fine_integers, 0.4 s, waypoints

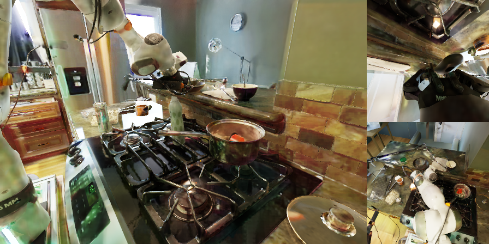R 690 283 200, 60 44 -67, -59 81 0, 33. Camera 179 -528 378, 51 78 -36, 83 -55 -1
68972,28256,19984,-7187,22167,3213,3288

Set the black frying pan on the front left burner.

69311,28629,20023,-7199,22127,3217,18
